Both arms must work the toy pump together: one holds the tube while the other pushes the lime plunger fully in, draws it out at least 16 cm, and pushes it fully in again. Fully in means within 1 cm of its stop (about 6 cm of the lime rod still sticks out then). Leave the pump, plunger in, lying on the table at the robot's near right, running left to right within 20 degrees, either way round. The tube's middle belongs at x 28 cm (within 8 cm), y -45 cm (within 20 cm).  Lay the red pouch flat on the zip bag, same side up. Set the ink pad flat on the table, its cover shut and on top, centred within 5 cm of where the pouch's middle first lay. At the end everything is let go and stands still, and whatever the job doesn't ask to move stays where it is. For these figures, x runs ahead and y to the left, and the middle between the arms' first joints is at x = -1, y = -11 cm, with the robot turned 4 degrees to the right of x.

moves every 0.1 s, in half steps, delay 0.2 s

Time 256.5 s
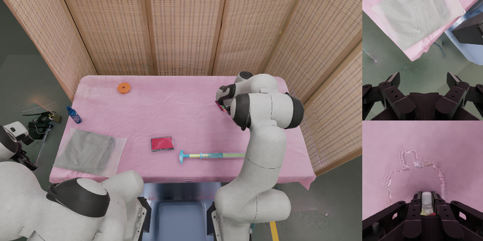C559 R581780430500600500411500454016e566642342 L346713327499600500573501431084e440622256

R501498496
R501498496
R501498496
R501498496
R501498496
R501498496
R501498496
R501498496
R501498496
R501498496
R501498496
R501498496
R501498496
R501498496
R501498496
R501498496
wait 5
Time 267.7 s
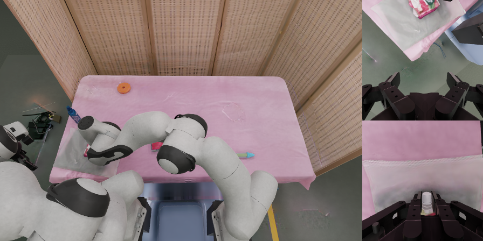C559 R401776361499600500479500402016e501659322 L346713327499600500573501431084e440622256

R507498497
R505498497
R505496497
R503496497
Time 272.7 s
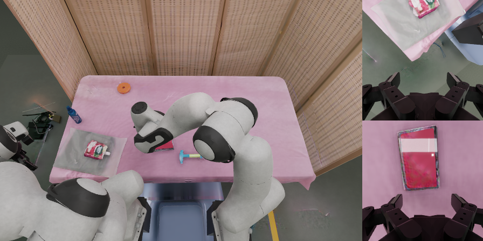C559 R461770374502600499503499400084e531631321 L346713327499600500573500431084e440622256

R546502514503492505500
R528500512503494505500
R522498511503496505500
R518498510503496505500
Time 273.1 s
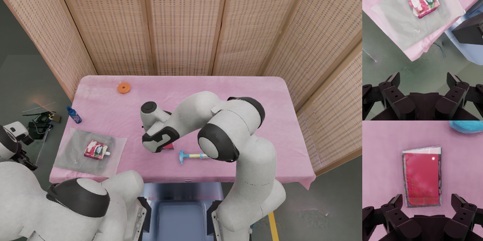C559 R470771375502600499507499400084e534630321 L346713327499600500573500431084e440622256

R516500510503496505500
R518500512
R518500512
R517500514
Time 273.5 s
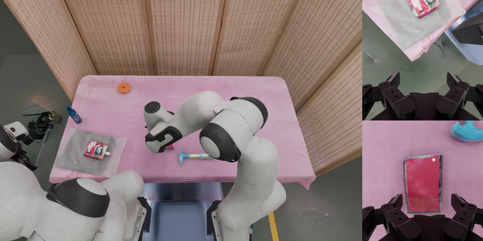C559 R472772375502600499508499400084e536629321 L346713327499600500573500431084e440622256

R517500514
R510498512
R504498511
R500496510
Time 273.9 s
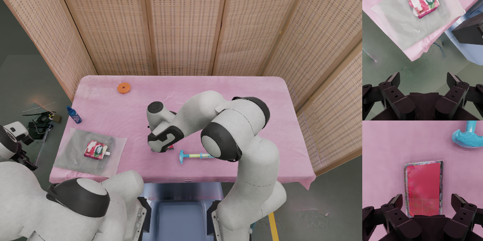C559 R475772376502600499509498400084e536629321 L346713327499600500573500431084e440622256

R498496510
R498496510
R498498510
R498498508
R499498504
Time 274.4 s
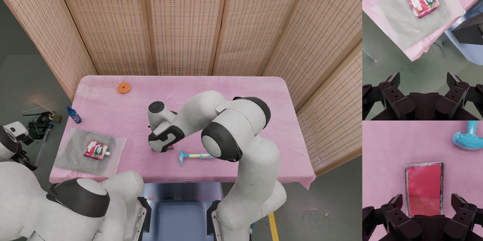C559 R475772376501600499509499400084e537629321 L346713327499600500573500431084e440622256

hold
hold
hold
hold
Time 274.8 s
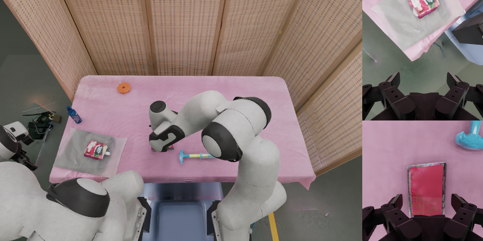C559 R475771377500600500508500400084e537629320 L346713327499600500573500431084e440622256

hold
hold
hold
hold
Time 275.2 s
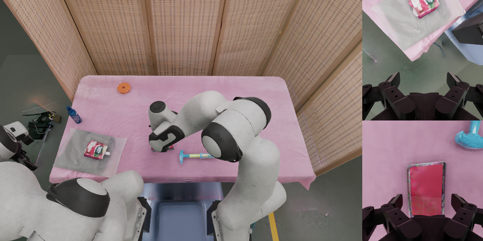C559 R475771377500600500509500400084e537629320 L346713327499600500573500431084e440622256

hold
R500512502500498500500
R500520500
R500528500
R500528502
R497530503
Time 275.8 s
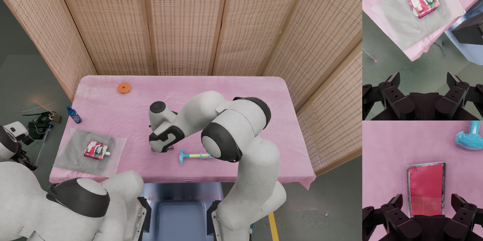C559 R475772376500600500509500400084e536629321 L346713327499600500573500431084e440622256

R497532505
R497532505
R497534505
R497530505
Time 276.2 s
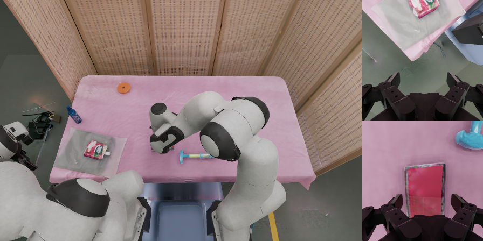C559 R476775376500600500508500400084e536630322 L346713327499600500573500431084e440622256

R496524507
R494520507
R494516507
R494514509
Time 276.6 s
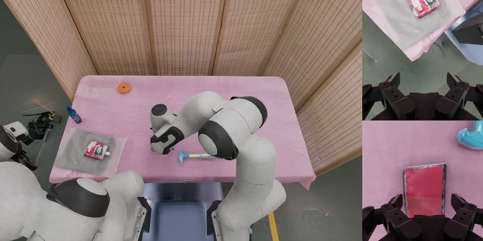C559 R476777376499600499509499400084e535631323 L346713327499600500573500431084e440622256

R494512509
R494512507
R494510507
R494506507
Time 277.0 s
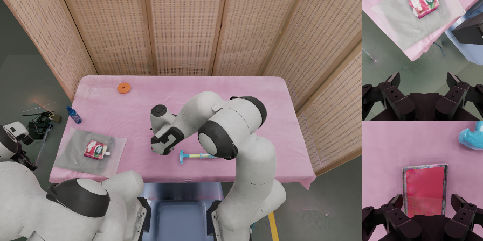C559 R476778376500600500510500401084e535631323 L346713327499600500573500431084e440622256

R494502507
R497500505
hold
hold
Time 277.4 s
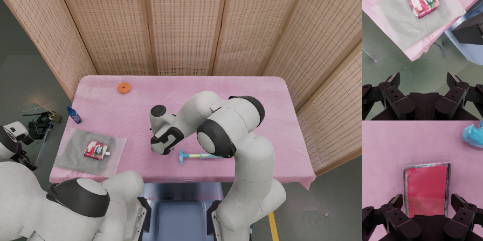C559 R475779377500600500510500400084e534632324 L346713327499600500573500431084e440622256

R502498498
R503498497
R503498497
R503498497
R503498497
R503498497
R503498497
R503498497
R503498497
R503498497
R503498497
R503498497
R502498498
R502504498
R502510498
R502514498
R502520498
R500526500
R500528502
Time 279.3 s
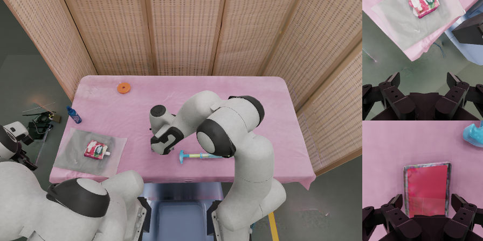C559 R475779377500600500510500400084e534633325 L346713327499600500573500431084e440622256

R497524505
R494518507
R490514508
R490512510
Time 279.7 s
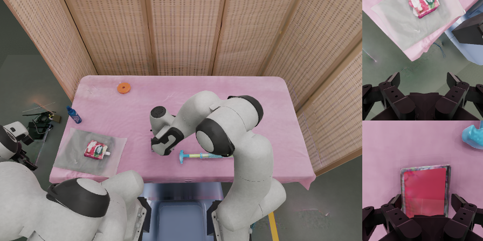C559 R477781376502600499510499400084e534633326 L346713327499600500573500431084e440622256

R490512510
R488512510
R490510508
R491508504
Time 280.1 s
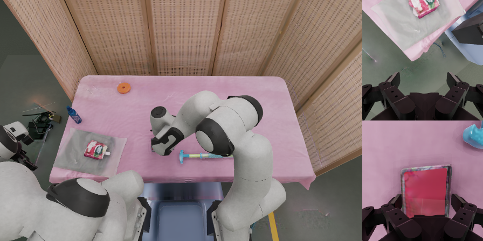C559 R476782376501600499510499400084e533634326 L346713327499600500573500431084e440622256

R493504505
R495500505
R497498503
hold
